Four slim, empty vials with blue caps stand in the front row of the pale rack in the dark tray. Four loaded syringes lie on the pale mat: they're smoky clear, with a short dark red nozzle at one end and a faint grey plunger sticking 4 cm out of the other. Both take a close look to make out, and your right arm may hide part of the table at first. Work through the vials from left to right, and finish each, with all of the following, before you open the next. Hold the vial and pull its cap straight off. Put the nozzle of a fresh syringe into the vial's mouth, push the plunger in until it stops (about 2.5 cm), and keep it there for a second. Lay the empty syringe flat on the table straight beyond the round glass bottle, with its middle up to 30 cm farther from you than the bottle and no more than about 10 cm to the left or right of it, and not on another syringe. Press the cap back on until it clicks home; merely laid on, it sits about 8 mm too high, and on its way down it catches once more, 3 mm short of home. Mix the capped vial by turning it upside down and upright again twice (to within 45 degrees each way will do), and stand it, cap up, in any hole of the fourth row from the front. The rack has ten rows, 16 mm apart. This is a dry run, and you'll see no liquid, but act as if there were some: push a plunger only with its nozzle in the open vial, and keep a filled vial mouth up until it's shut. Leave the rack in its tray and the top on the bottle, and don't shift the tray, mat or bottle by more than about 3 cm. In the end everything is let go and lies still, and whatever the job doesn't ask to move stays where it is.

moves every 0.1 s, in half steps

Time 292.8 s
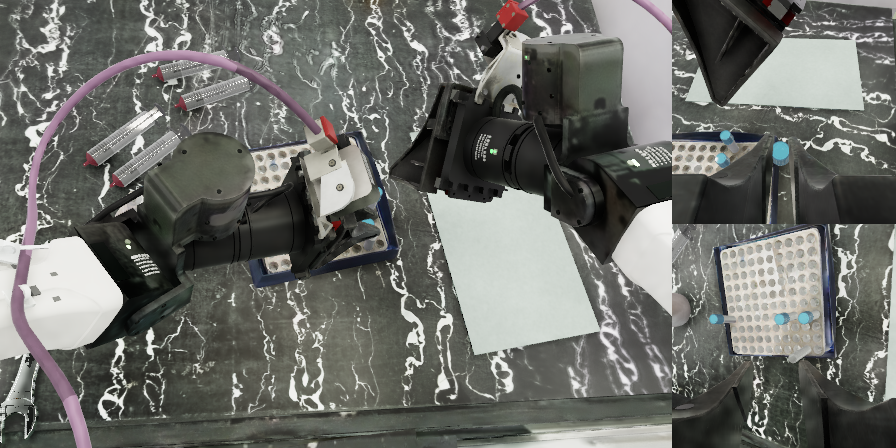C565 R542633323459571557591536521036 L530633310594519529530502404014

R608480432584436463500 L502572502506516494490
R610496432580444462500 L494562496504510496490
R597492457570462470500 L486552493502506500490
R583484479561476475500 L482548493500504504490
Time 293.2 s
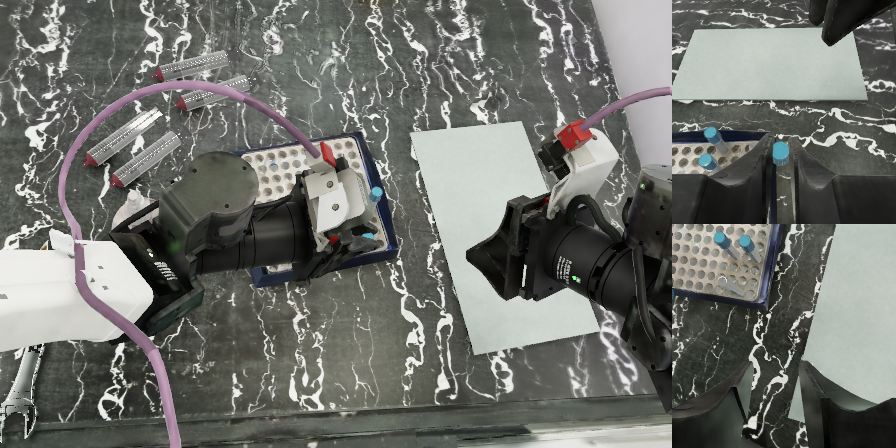C565 R562639307459562567589511545036 L531641310595517525525503403014

R546470507547482485500 L482534495
R519468519535486492500 L480526495
R496462528524486497500 L480524497
R492464530520490501500 L480524497
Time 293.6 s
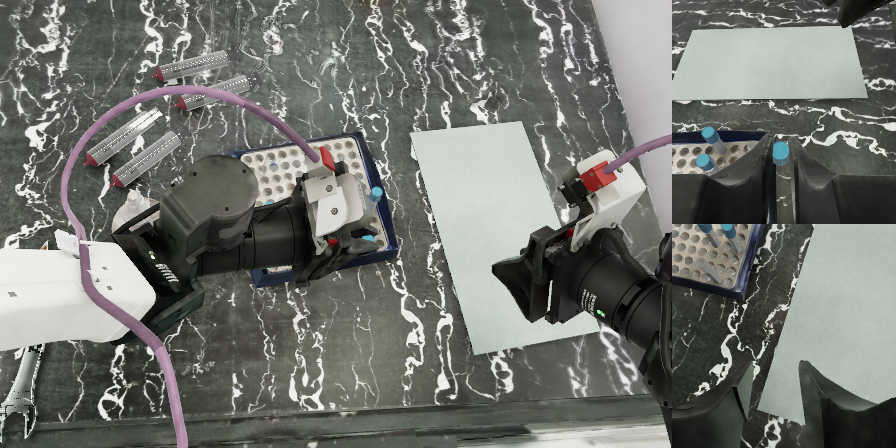C565 R567639305459557571587500550036 L532642310596516524524503403014

R492464530518492503500 L480526497
R492464530518496503500 L480528497496500506490
R494464530518496505500 L482524497
R496464530518498503500 L490514497
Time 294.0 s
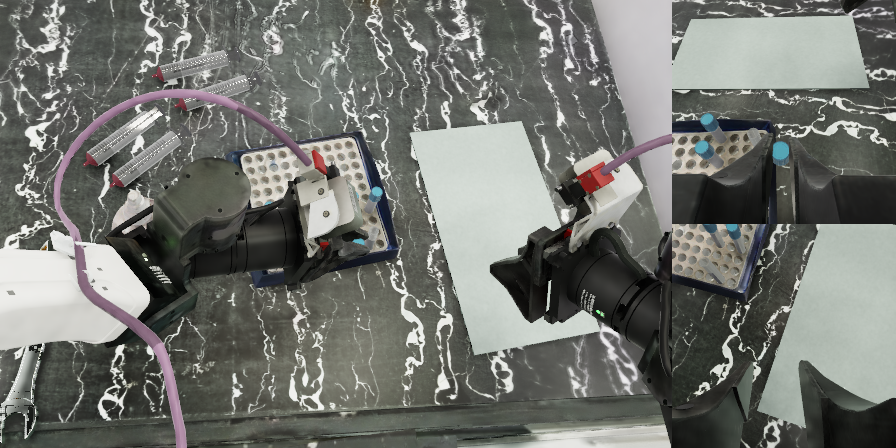C565 R566639305457556571586500552036 L529645310595518524524502403014

R496466528516498503500 L496506498
R501468526514500501500
R501470520512502501500
R501474516510502501500
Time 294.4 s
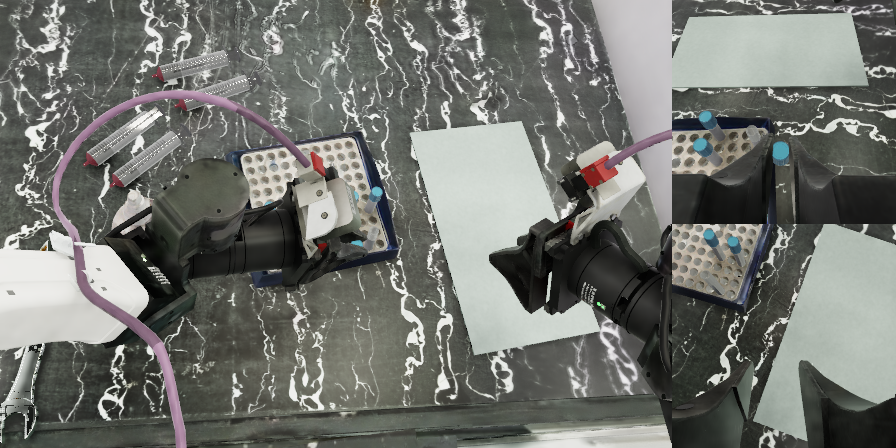C565 R566637307456553573585498553036 L529645310595519524524502403014

R501480510508502500500
R502492504
hold
hold
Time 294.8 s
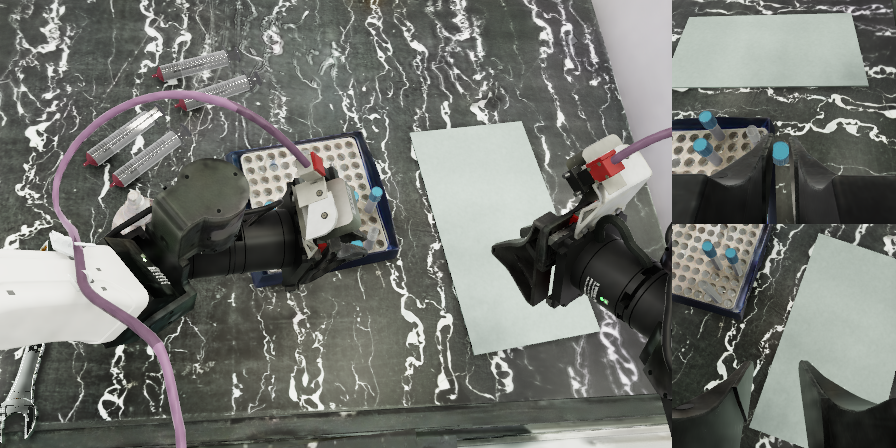C565 R566635309456551574585497552036 L529645310595519524524502403014

hold
L506500508
L513498515500500498490
L526496532
L540488544502500494490
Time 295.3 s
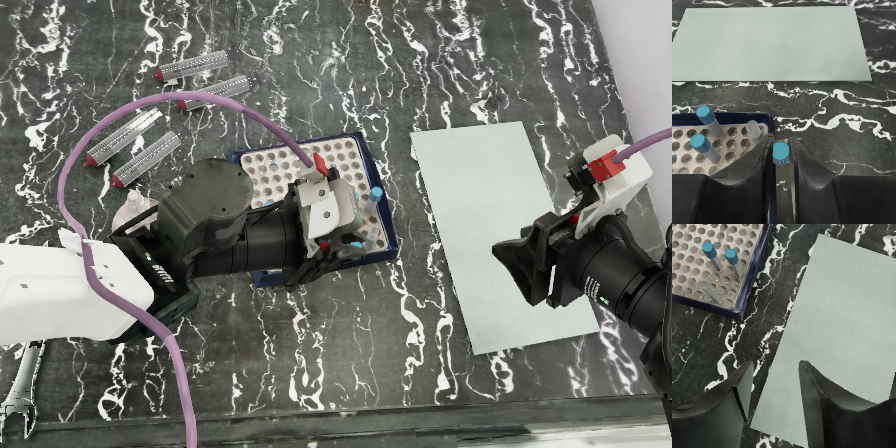C565 R566635309456551574585497552036 L530647311595520524524501403014

L547474555507500490490
L545470553507500490490
L532480538504500492490
L525486525
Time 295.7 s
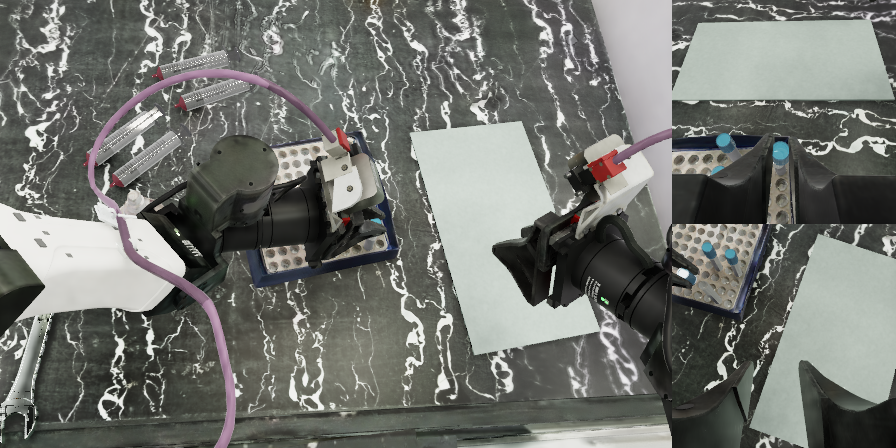C565 R566635309456551574585497552036 L535647318595518525525502403014

L515500513500500498490
L514506509498500500490
L514502509
L513498511
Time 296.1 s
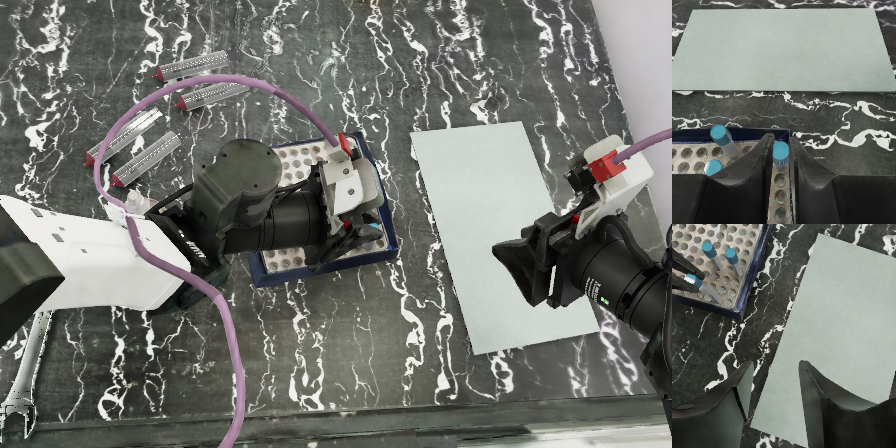C565 R566635309456551574585497552036 L535651318595520524525501403014

L514490509
L512490509
L512484509
L514480509
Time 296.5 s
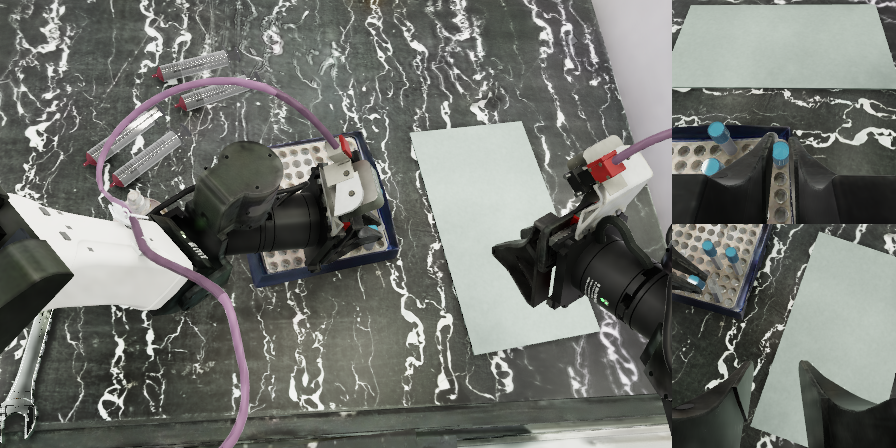C565 R566635308456551574585498552036 L535652318595521524525501403014

L514480509
L514480509
L512480509
L508484504
L506490502
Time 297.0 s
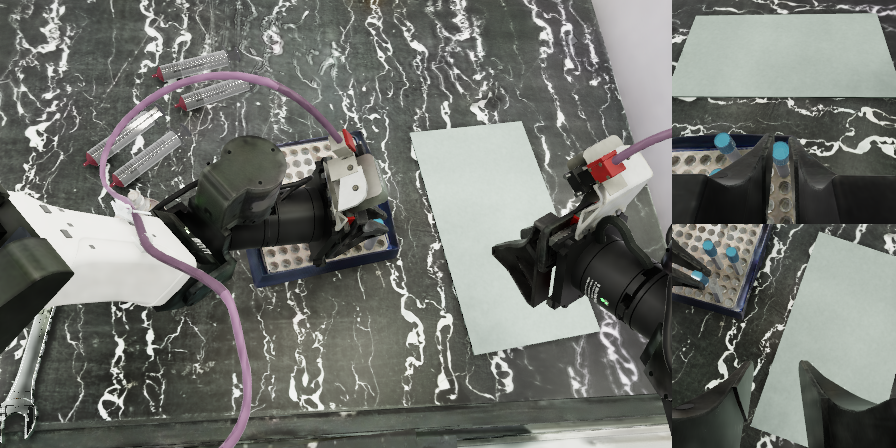C565 R566635308456551574585498552036 L536650319595519525525502403014

L502496500
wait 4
L500492498
L500482498
L498476496
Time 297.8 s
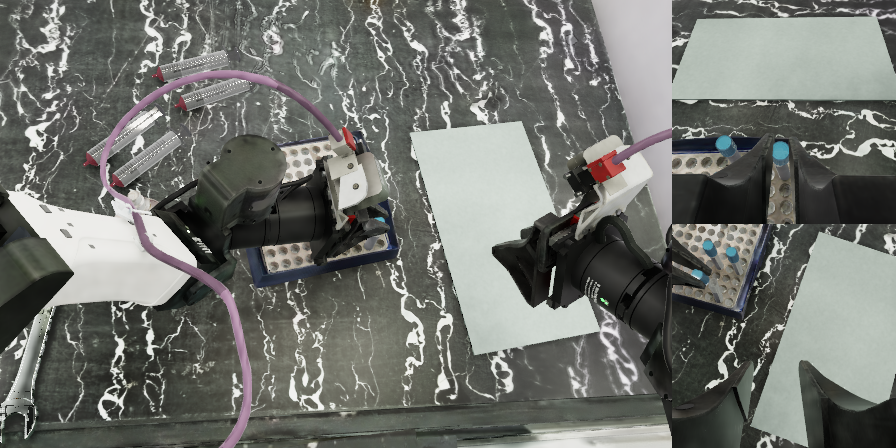C565 R566635308456551574585498552036 L537650320595518525525502403014

L496470496498500502490
L498470496496500506490
L500466500494500508490
L506458504496500508490
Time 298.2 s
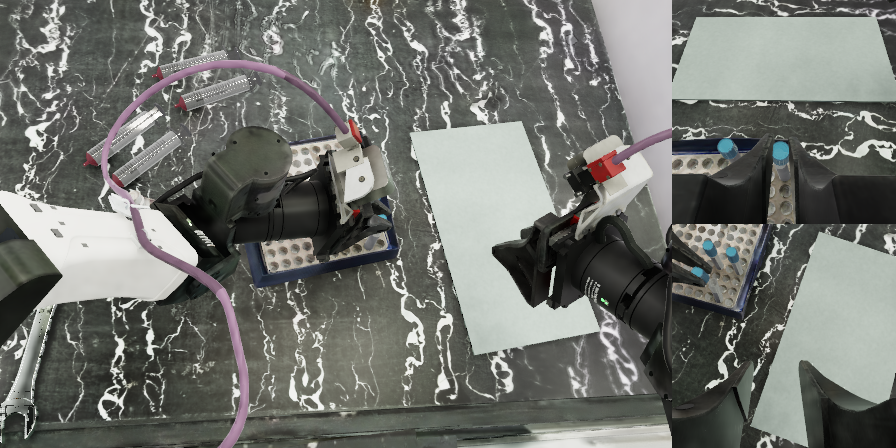C565 R566635308456551574585498552036 L537648320595521524525500403014

L508458506496500506490
L506464504498500506490
L504470504
L500488498
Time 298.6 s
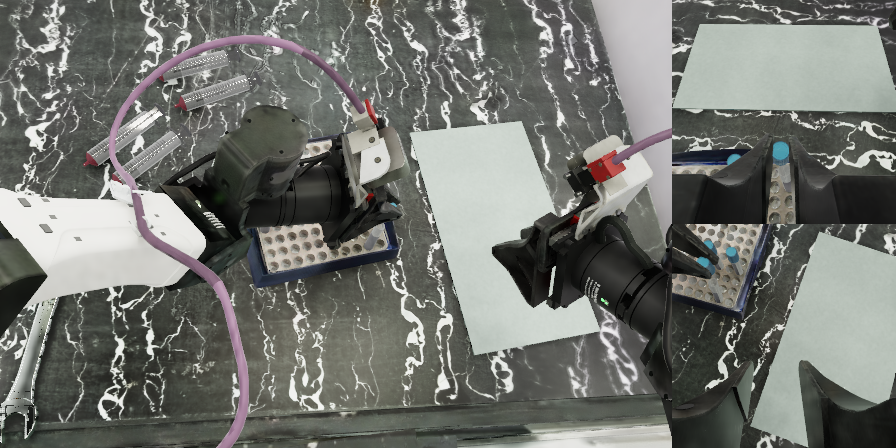C565 R566635308456551574585498552036 L539645322594522524525499403014

L496500496498500506490
L494514494496500508490
L494526494493500510490
L496532496493500510490
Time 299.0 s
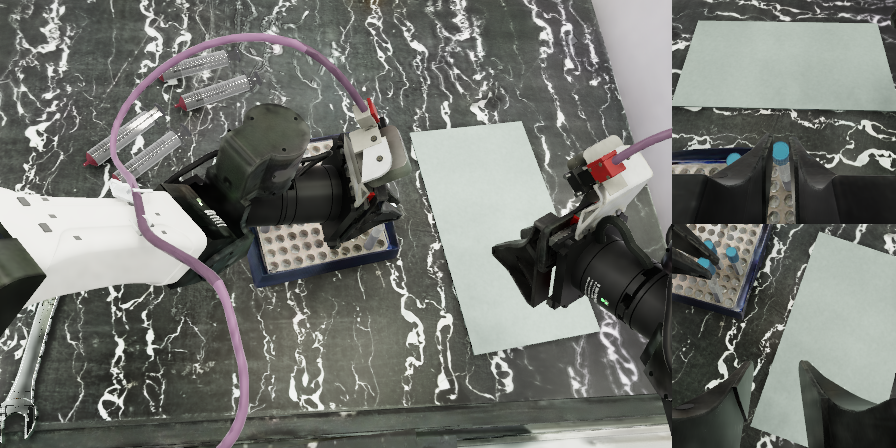C565 R566635308456551574585498552036 L539646322594524524525499403014

L496536496493500510490
L496534496494500508490
L496526496496500508490
L496516496498500506490
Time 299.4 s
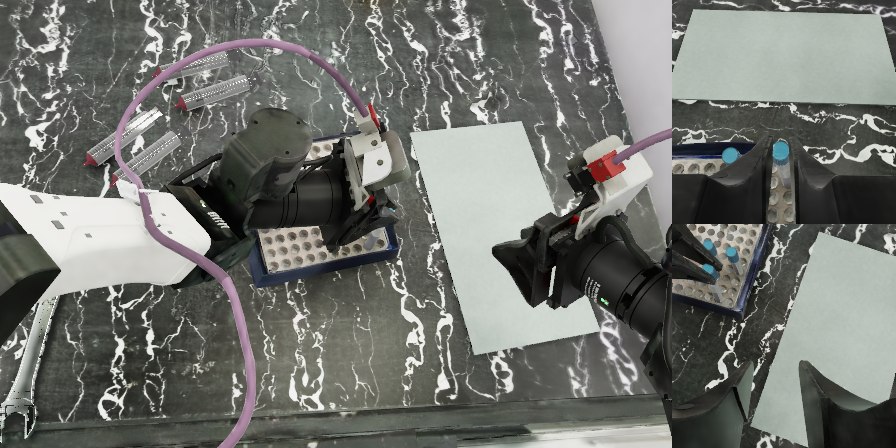C565 R566635308456551574585497552036 L539649322594526523525497403014

L496512496
L496512496
L496512496
L496512496
L496510496
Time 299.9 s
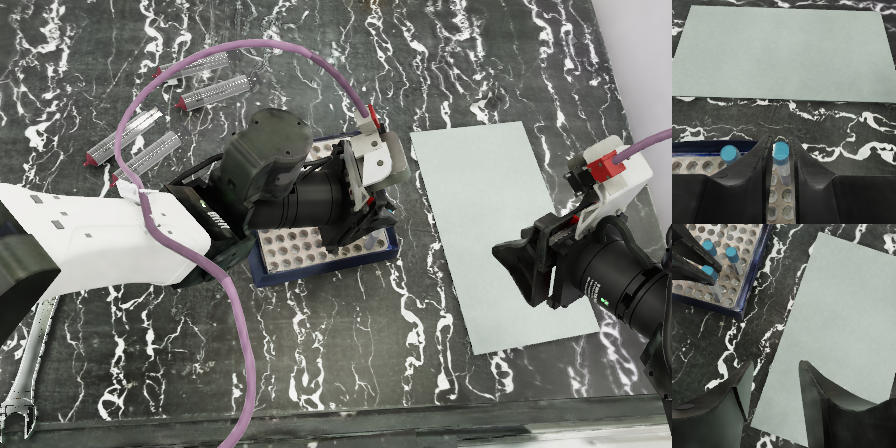C565 R566635308456551574585497552036 L539649322594527523525497403014

L498508498
L498504500
hold
hold
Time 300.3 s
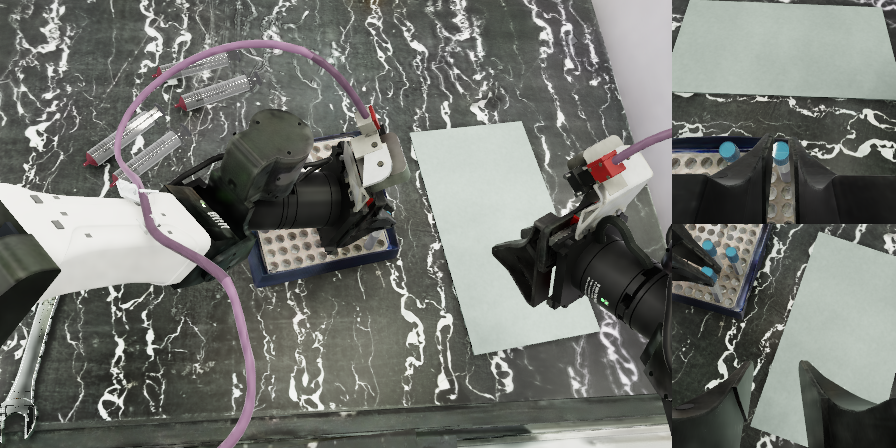C565 R566635308456551574585497552036 L538650322593528523525496403014

hold
hold
L500508498498502502490
L498514498
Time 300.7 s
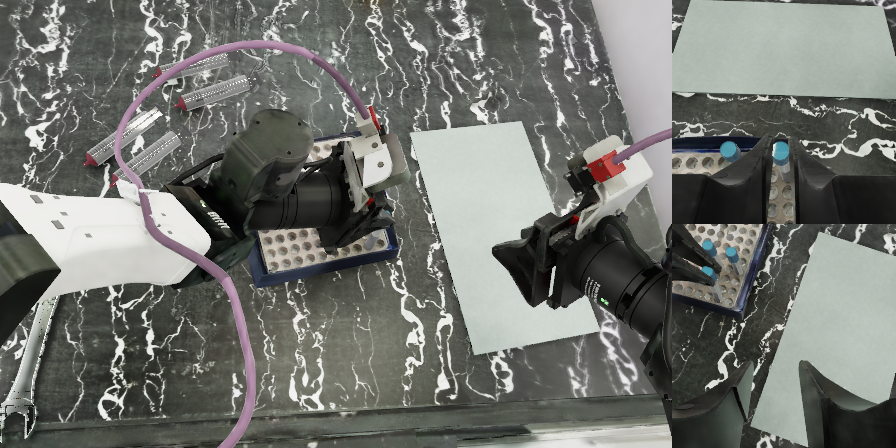C565 R566635308456551574585497552036 L538650322593528523525497403014

L498520498496500504490
L500524498
L500520496
L500514498
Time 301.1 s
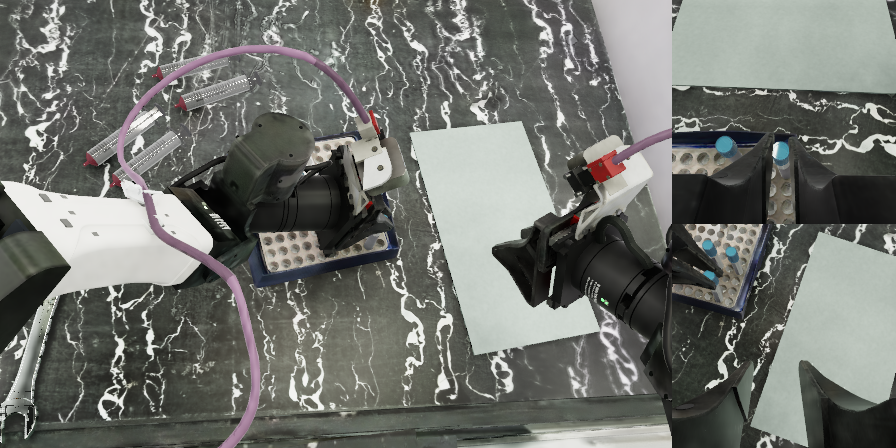C565 R566635308456551574585497552036 L538653322593530523525496403014

L500508498
L500504500
L500506500
L500504500
hold
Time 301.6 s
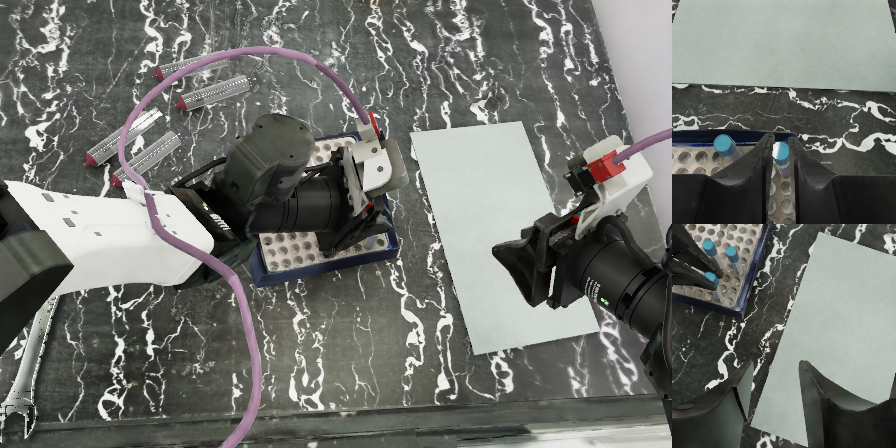C565 R566635308456551574585497552036 L538653322593530523525496403014

hold
hold
L502492502504500494490
L504484504511500491490
L502490500511500491490
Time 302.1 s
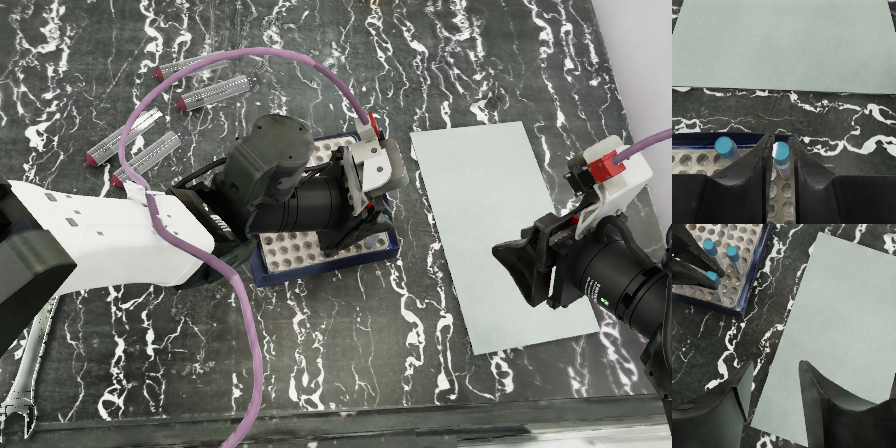C565 R566635308456551574585497552036 L539653322593528523525497403014

L498496494511500491490
L491518487506500496490
L485534481500500502490
L481550479493500510490
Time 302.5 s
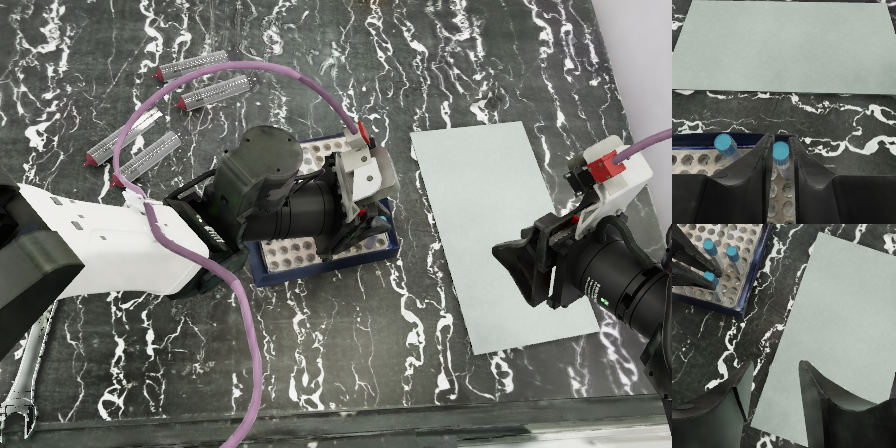C565 R566635308456551574585497552036 L538653321594524525525499403014

L475572473485500519490
L472592468479500525490
L464612462472500531490
L456630456468500536490
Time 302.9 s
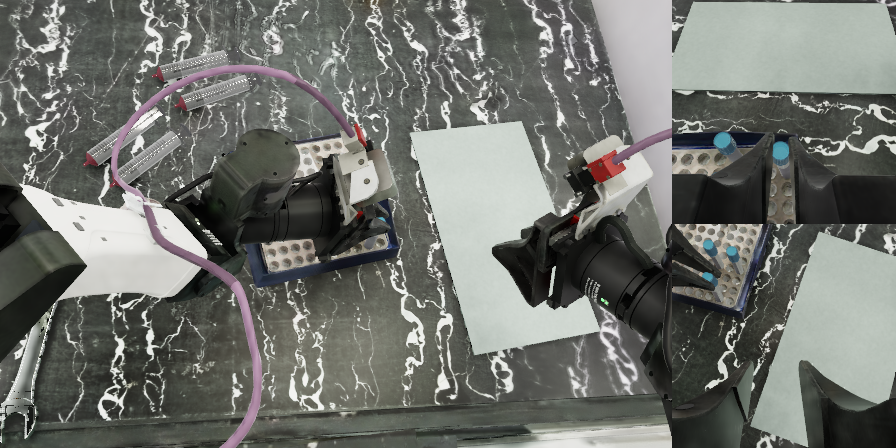C565 R566635308456551574585497552036 L538653321594524525525500403014

L449646447462498542490
L439664441457498550490
L432680434451498553490
L426684430449498557490
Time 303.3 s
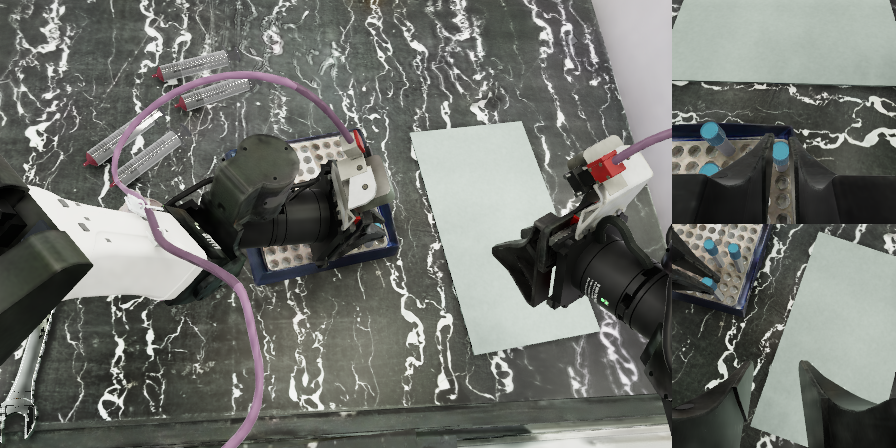C565 R566635308456551574585497552036 L537656320594526524526499403014

L416696421445498561490
L407712413440498567490
L395728404434496572490
L386742395430496578490
L376754387425496582490
L374758385425496584490
L370764381423496586490
L370764381423496586490
L370760381423496586490
L370756381423496584490
L370756381423496584490
L370756381423496584490
L370756381423496586490
L370754381425496584490
L370756381423496584490
L370756381423496584490
L370756381423496586490
L395722402436498571490
L420690423449498555490
L443646445464500542490
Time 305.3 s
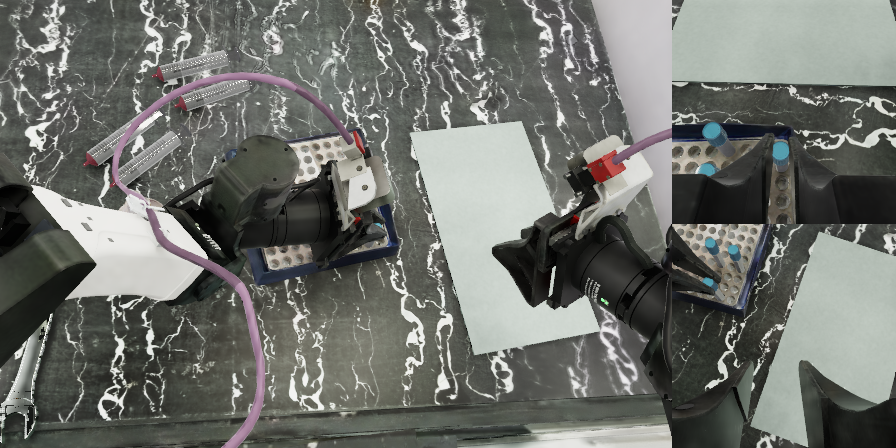C565 R566635308456551574585497552036 L537656320594525524525499403014

L464608464474500529490
L477568475483500519490
L491532485491502510490
L497510490496502506490
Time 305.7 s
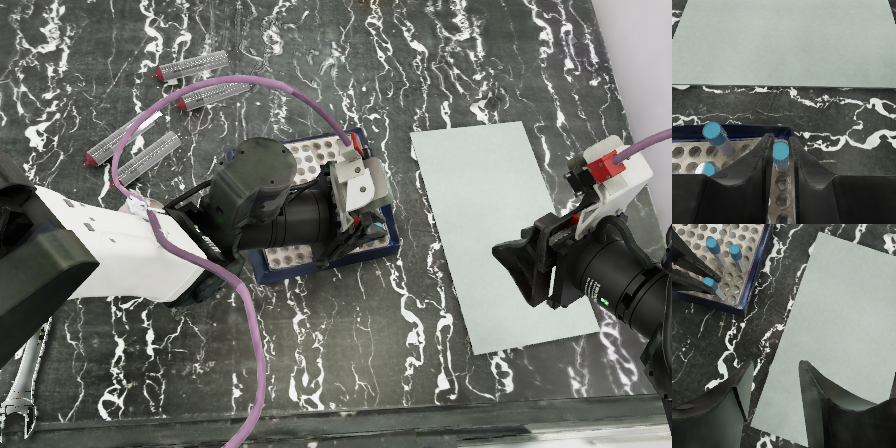C565 R566635308456551574585497552036 L537656321594524525525500403014

L500484494500502502490
L502470496502502498490
L502454496504502496490
L502432496508500492490
L502408498513500489490
L504406498513500489490
L504416498513502489490
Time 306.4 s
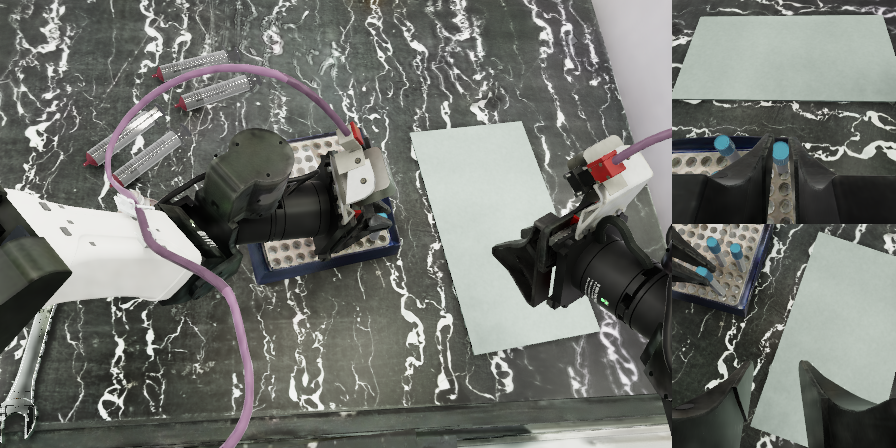C565 R566635308456551574585497552036 L537649321595520526526503403014

L502444496508502492490
L502464496504502496490
L502466496
L502466496
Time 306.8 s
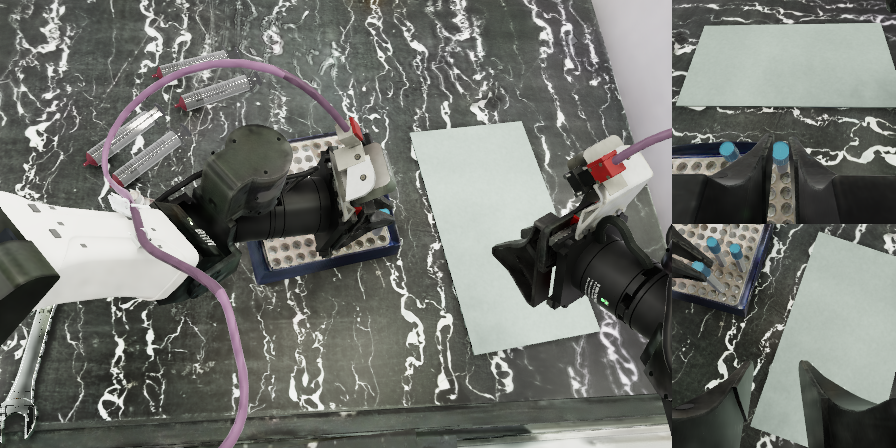C565 R566635308456551574585497552036 L537647321595519526526503403014

L502466496
L502466496504502496490
L502466496506502496490
L504472498504502496490
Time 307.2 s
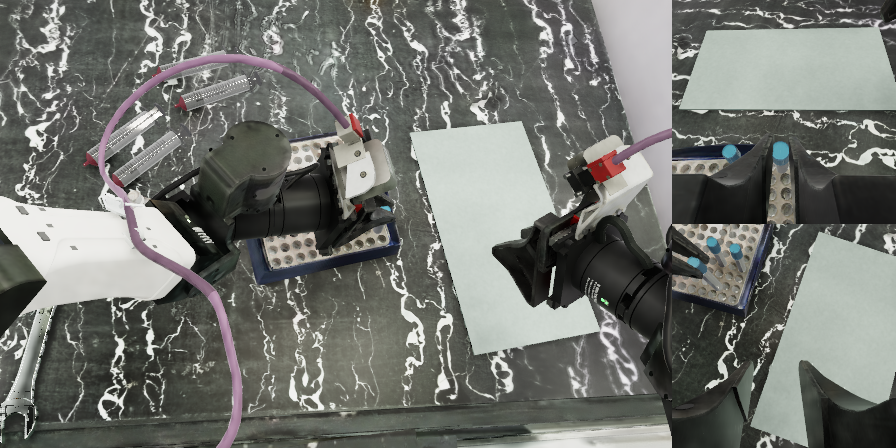C565 R566635308456551574585497552036 L537644321595517526526504403014

L504484498
L504496498
L504502496
hold
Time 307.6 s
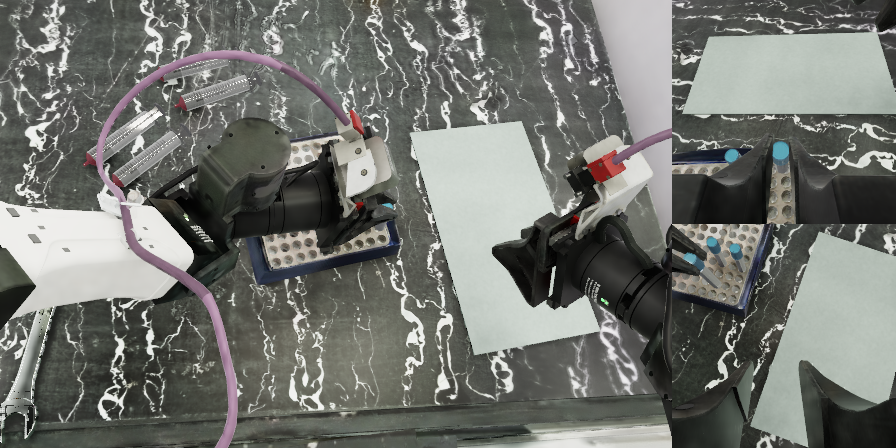C565 R566635308456551574585497552036 L537643320595517526526504403014

hold
hold
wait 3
L496494494496500500490
L495486488492502500490
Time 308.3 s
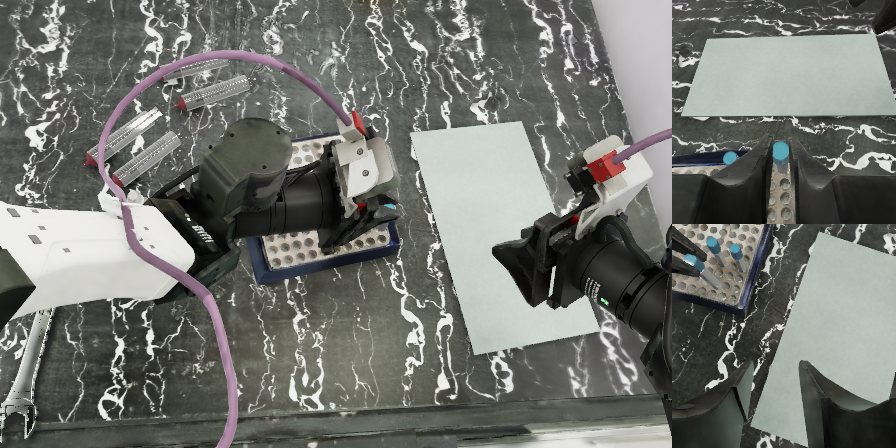C565 R566635308456551574585497552036 L538642320595517525525504403014

L486482461462508506490
L478476435433512510490
L477434441395514508490
L480398455367512507490
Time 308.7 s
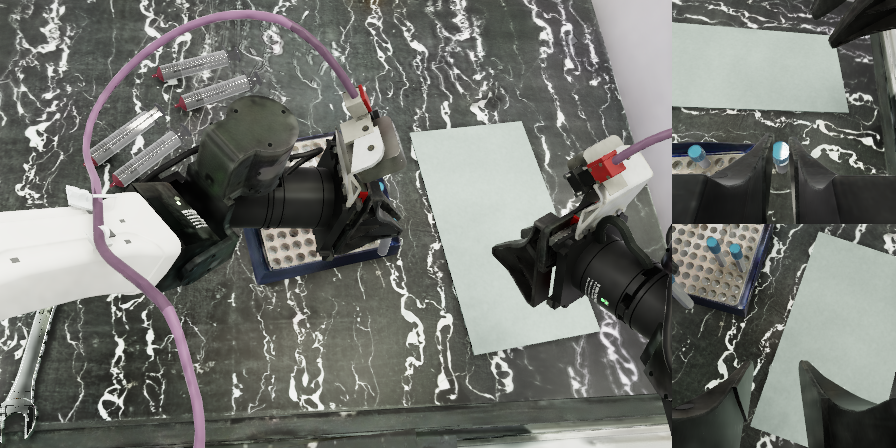C565 R566635308456551574585497552036 L538634313596523513518480404014

L474390465345508509490
L460406462331506517490
L448442435316506530490
L444464419310508538490
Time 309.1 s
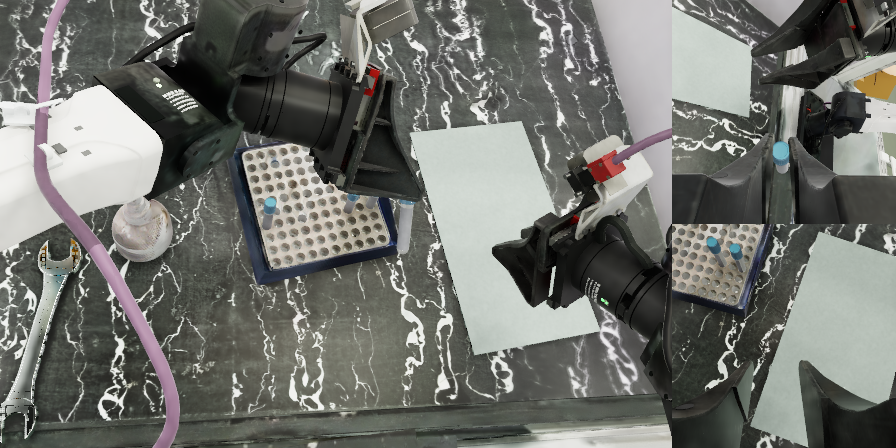C565 R566635308456551574585497552036 L535614311596526492515425436014

L447478415307506545490
L448486423305504551490
L452484431305502557490
L453476439306502559490
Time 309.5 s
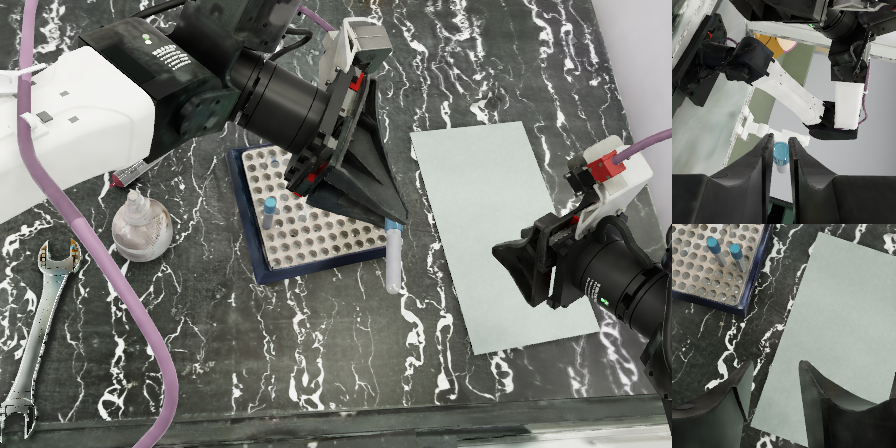C565 R566635308456551574585497552036 L529608299590527467532406509014

L457468446314502560490
L461464452320504560490
L461476452341504555490
L457488448359506552490
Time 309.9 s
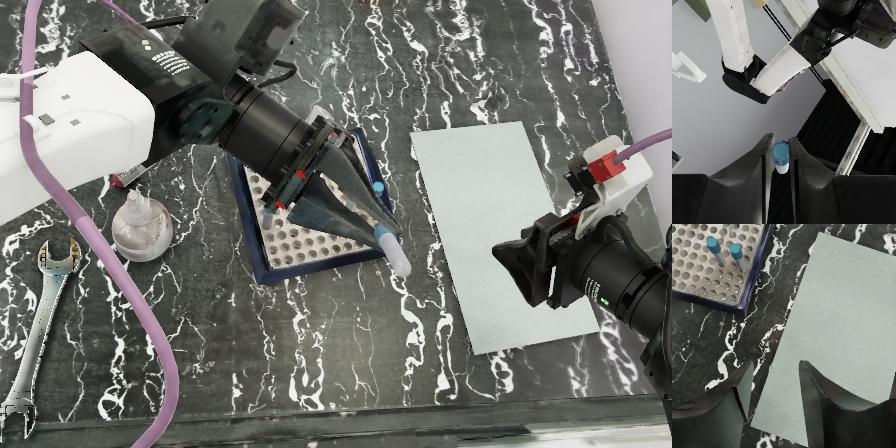C565 R566635308456551574585497552036 L525603290584517449551447567014

L459496450410508531490
L464488458460510506490
L470496466518514473490
L468514468557514451490
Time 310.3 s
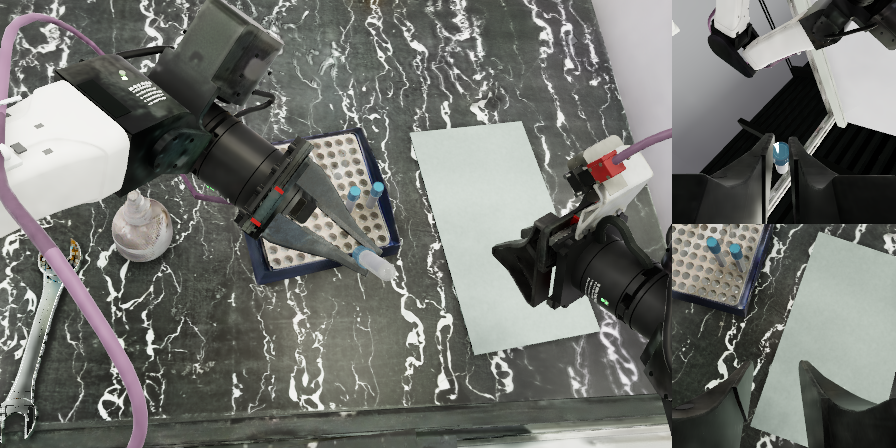C565 R566635308456551574585497552036 L520601285582511444554458573014

L468532468592516429490
L468544466615518416490
L470550470631520405490
L473556476640522398490
